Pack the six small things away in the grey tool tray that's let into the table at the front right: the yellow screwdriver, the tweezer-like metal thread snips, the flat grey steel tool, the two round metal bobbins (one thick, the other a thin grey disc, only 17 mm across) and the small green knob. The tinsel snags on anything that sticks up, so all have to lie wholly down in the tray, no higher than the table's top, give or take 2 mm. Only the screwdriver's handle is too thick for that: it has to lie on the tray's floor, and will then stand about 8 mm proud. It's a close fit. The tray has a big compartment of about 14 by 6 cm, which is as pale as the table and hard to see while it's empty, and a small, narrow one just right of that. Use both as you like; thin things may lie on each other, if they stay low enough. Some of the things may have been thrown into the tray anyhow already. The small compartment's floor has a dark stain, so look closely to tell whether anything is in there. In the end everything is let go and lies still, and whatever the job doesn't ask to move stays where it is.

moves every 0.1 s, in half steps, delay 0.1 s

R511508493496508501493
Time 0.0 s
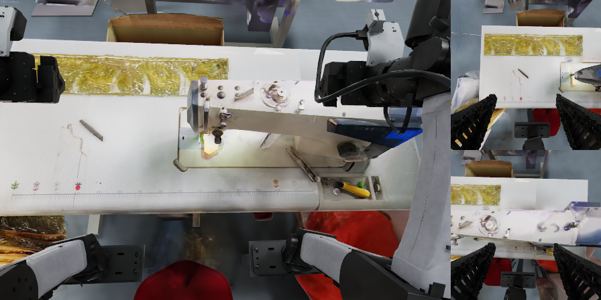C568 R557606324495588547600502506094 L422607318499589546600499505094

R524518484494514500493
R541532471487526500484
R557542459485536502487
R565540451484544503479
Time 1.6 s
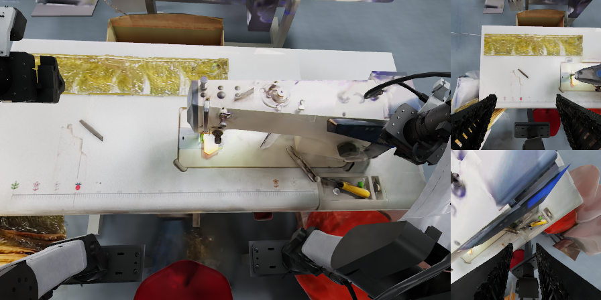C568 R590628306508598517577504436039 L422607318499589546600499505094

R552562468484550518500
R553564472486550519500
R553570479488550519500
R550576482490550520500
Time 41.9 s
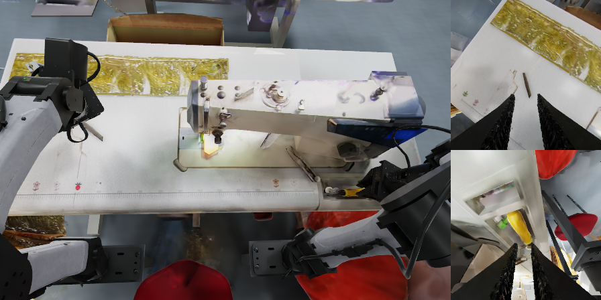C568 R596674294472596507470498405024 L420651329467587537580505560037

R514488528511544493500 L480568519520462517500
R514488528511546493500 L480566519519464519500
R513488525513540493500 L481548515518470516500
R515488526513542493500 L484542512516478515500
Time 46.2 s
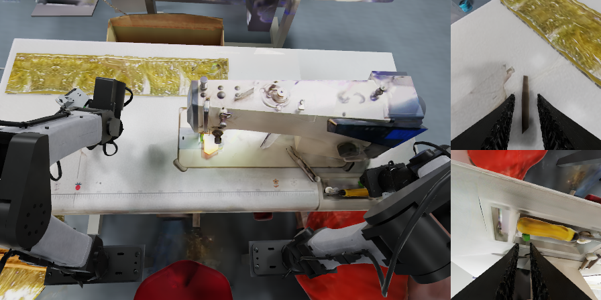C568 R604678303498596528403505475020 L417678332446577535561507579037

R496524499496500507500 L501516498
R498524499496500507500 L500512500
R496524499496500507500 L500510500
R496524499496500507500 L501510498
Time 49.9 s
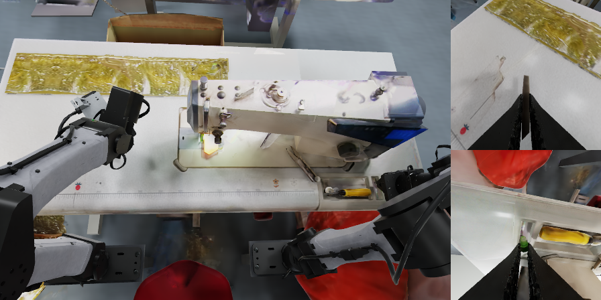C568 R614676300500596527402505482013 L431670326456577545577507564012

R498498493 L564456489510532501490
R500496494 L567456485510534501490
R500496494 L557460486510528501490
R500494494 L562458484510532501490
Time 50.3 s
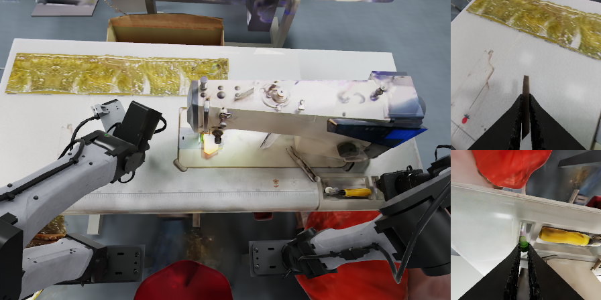C568 R614677300499596527402504482013 L442668321463577552587509548012

R500496494 L565460480510534501490
R497498495 L555462484511528499490
R497500497 L558460482511530499490
R497500497 L563460478511534499490
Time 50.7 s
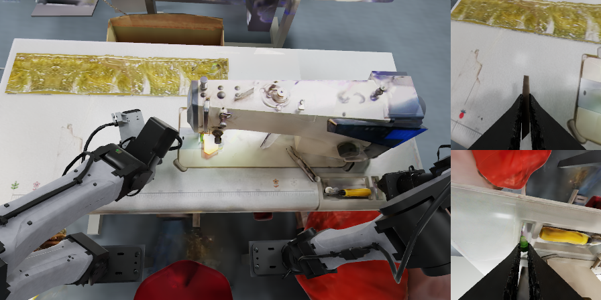C568 R614676299499596527402503482013 L451667317472577557594511532012

L555462484511528499490
L560462481511530497490
L563462480511532499490
L555462484511528497490
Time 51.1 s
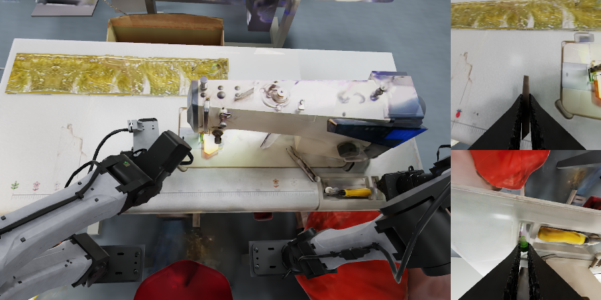C568 R613676299498597526402503482013 L460666312481577560598512516012

L562462482511530497490
L567462481509532497490
L561462485509528497490
L569458488510530495490
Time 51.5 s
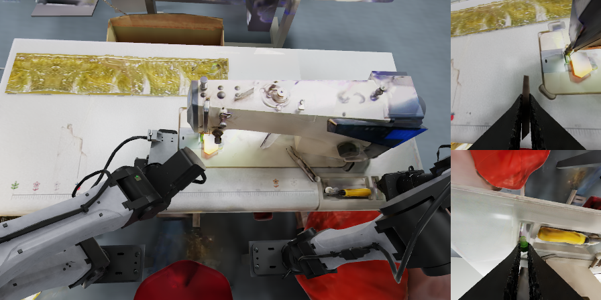C568 R613676299498597526402503482013 L468666307489578562599514500012

L579456489510532495490
L576456492511528493490
L587452496509530492490
L597448497509532492490
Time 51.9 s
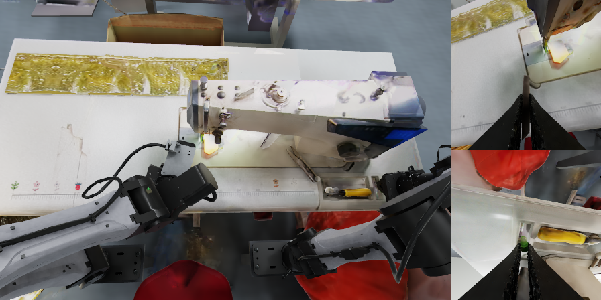C568 R613676299498597526402503482013 L476666302497578562597517483012

L597448499509530490490
L603448499507532490490
L604450501507532490490
L604448503508530488490
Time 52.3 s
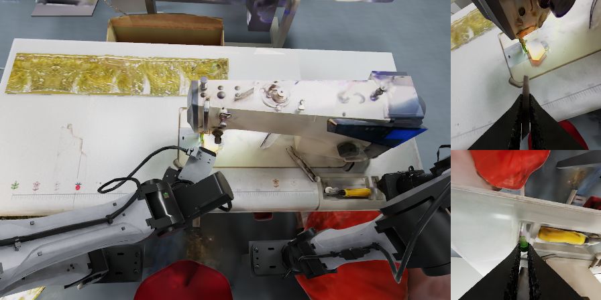C568 R613676299498597526402503482013 L487666299505579561592521466012

L612446503509534486490
L620444504509536484490
L622444506510534482490
L630442507510536480490
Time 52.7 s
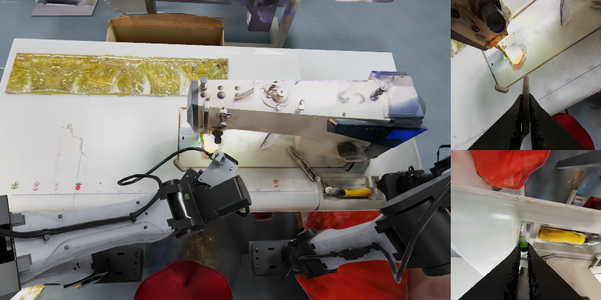C568 R613676299498597526402503482013 L497666297511581557584523451012

L632440507510536480490
L625440508510534480490
L621440508508532480490
L611440507508530480490
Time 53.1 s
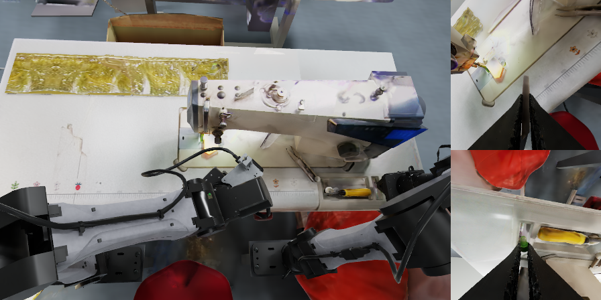C568 R613676299498597526402503482013 L510666296518582554574524438012

L605442507508526480490
L596442507509524478490
L586442508509518478490
L579440508510516476490
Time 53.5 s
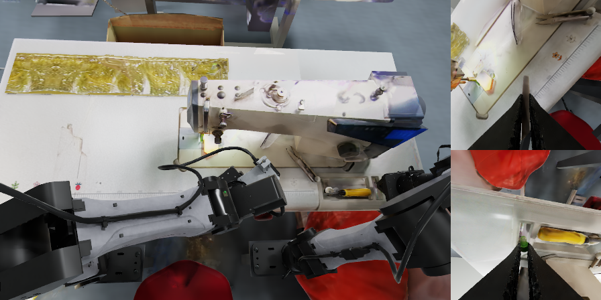C568 R613676299498597526402503482013 L518666296523583551566525429012

L579440510510514476490
L577440509510512476490
L576440511510512476490
L574438510510512476490
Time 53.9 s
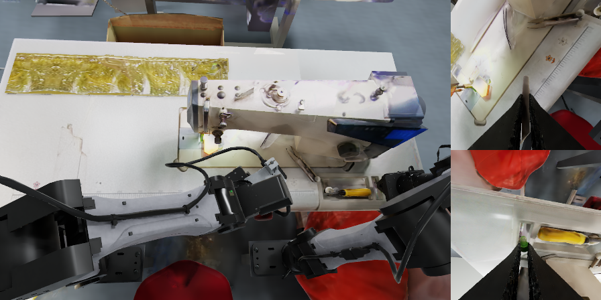C568 R613676299498597526402503482013 L521666296525583549562525426012

L574438510510512476490
L570438509510508476490
L564440509508506473490
L558440510508504473490
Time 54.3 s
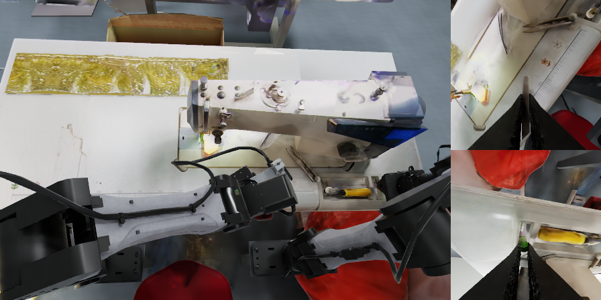C568 R613676299498597526402503482013 L524666295527583548559525423012

L555440511508504475490
L553442512508504475490
L553442512508502475490
L547446510507502477490
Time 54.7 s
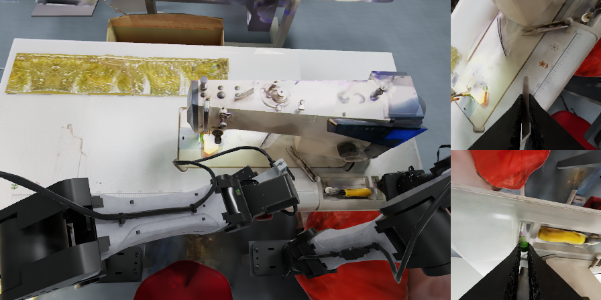C568 R613676299498597526402503482013 L526664296529582548559524423012

L532460506505502483490
L516476503504500489490
L506486500
L502488501
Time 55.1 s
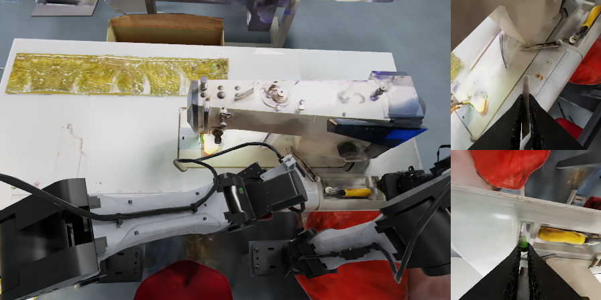C568 R613676299498597526402503482013 L531660297536579550560522423012

L500490500
L497492501
L497492501
L497492501
L497496501
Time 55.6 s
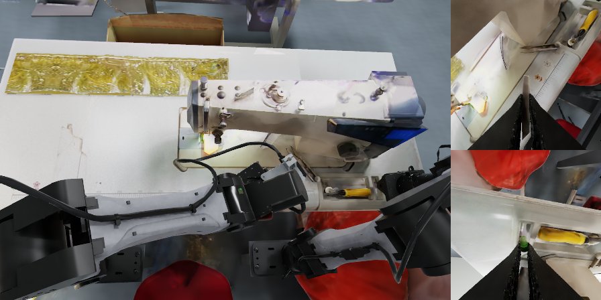C568 R613676299498597526402503482013 L531659297537578550560521423012

hold
L498504499
L498504499
L497504501
L497504501
L498504499
L498504499
L498504499
L498504499
R500506500 L498504499
R500512500499500502490 L497504501
R500512500 L498504499
R497516501 L498504499
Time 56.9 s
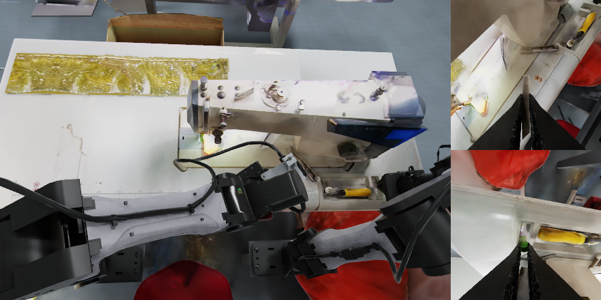C568 R613676299498597526402502482013 L532658297537578550560521423012

R499516502499498504490
R500516500 L498504499
R498516499 L498502499
R499512502 L498502499
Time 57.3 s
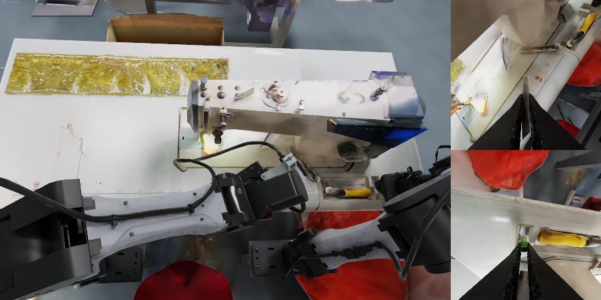C568 R613678299496597525402501482013 L532658297537578550560521423012

R501510503 L497502501
R499510502 L497502501
R499510502
R499508502
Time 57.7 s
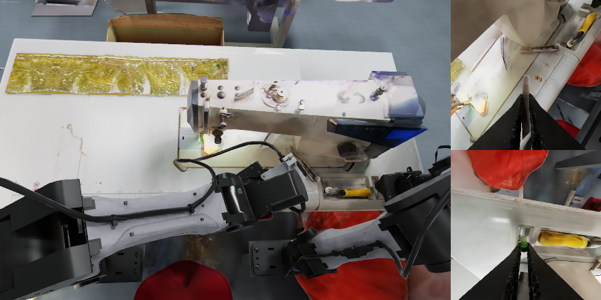C568 R613678299496597525402501482012 L532658297537578550560521423012

R497508501
R497508501
R497508501
R497506501
R496504499
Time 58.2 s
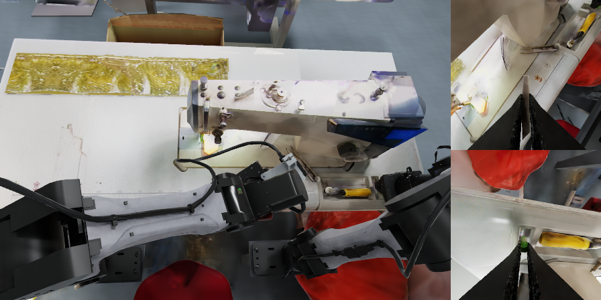C568 R614679299496597525402501481012 L532658297537578550560521423012

R496502499
R494502498
R494502498
R494502498
R494502498
R496502499
hold
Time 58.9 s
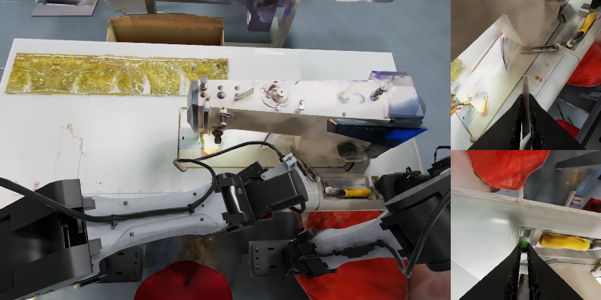C568 R614679299496597525402501481012 L532658297537578550560521423012

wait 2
R497500501499500502514
R497500501499500502506
hold
R492500500
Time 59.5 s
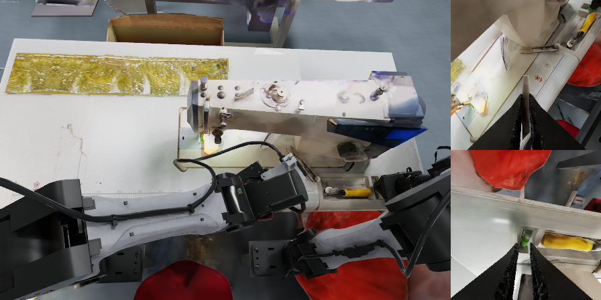C568 R614679299497597526402502481020 L532658297537578550560521423012

R492500500
R492500500
R492500498
R494490498500502500500
R496480499503502499500
R496466499504500495500
R496450499505500491500
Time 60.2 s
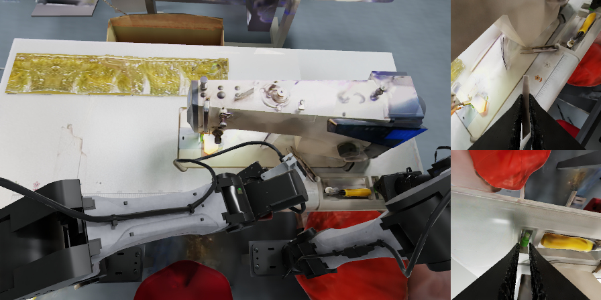C568 R614679299497597526402502481018 L532658297537578550560521423012

R498440499505500491500
R504434501505498491500
R510436501502492492500
R516436503500484492500
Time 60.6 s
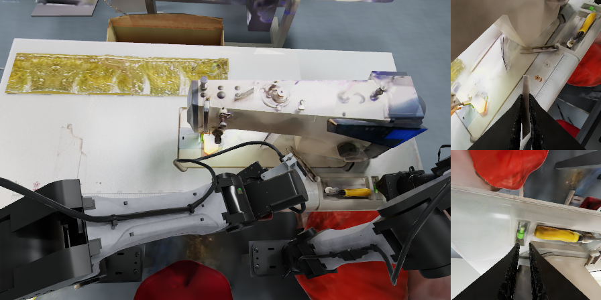C568 R612675298497597526402502481018 L532658297537578550560521423012

R520442498497472489508
R521452492495462490508
R521466486491454489511 L520502502501508503490
R525478481488450490507 L542502505503514503490
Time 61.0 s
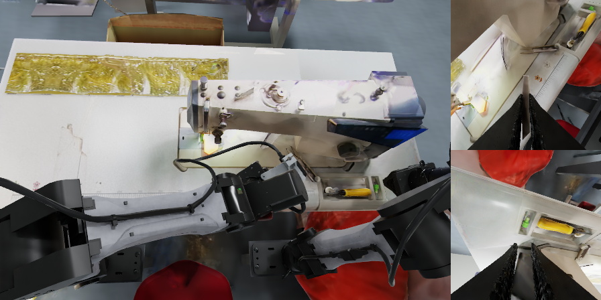C568 R615667299495597525405504468026 L532658297537578550560521423012

R524488478486452491509 L573502508503524505490
R524490476486454491506 L598498509503530503490
R524488476486462490500 L597494505502530501490
R524488476486464490500 L596496501502534501490
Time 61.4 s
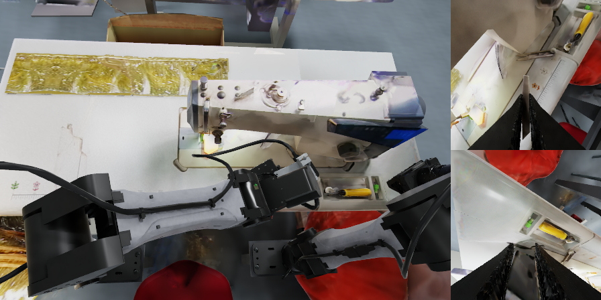C568 R616666299491597521415503447036 L540660299538578550554525419012

R526488477487464488500 L599502497500538500490
R528488477487464488500 L602504494499538502490
R532488478487462488500 L605510493499542502490
R534486477487462488500 L605512491499544502490
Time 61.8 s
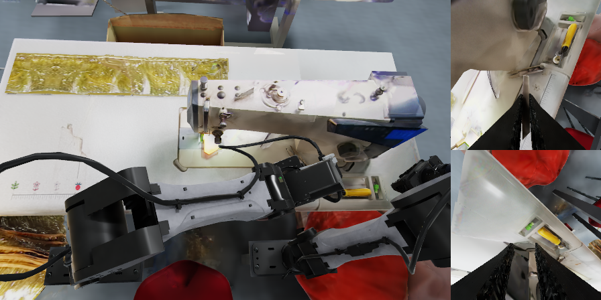C568 R618665297490598516426503433036 L553660301544577546542527413012

R532488478489466488500 L592514487499542502490
R531488476489464488500 L592520487499542502490
R532488477489462488500 L594524487499542502490
R534488479490466486500 L591524489500540500490
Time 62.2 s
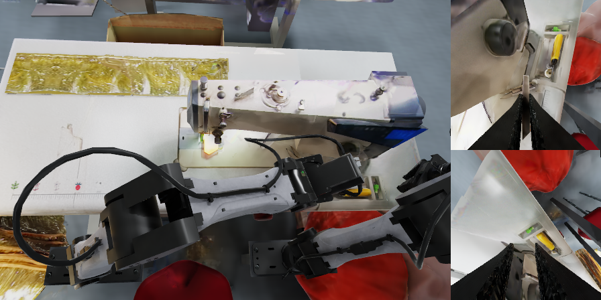C568 R621664296490599512438503421036 L566662302550577540527529408012

R536488480490464486500 L591530491501536498490
R534488479490464486500 L591534491499534496490
R536488480490466486500 L592532493500530494490
R538490480490464486500 L584536493500526494490
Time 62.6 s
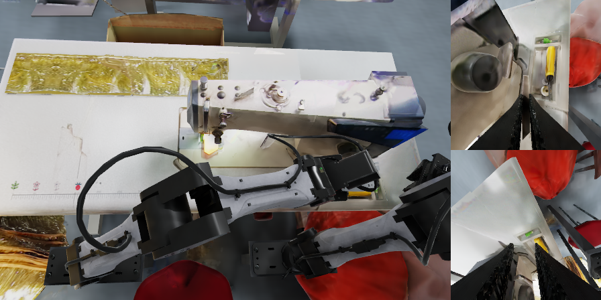C568 R623663295491599509453504412036 L579666303555576534515531406012

R538490480490464486500 L572536491498522493490
R538490480490466486500 L564534489498520493490
R531490480491474489500 L548524486497516495490
R533490481492472487500 L540524485497514495490
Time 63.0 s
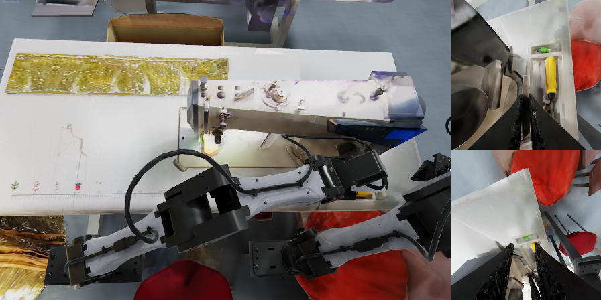C568 R626663295492599506467503406036 L587671304558575532510533406012

R535490482492470487500 L533524483495514494490
R537492482492470487500 L533526483495512494490
R534492483493476487500 L531524482495512494490
R534492483493476487500 L530520484496512492490
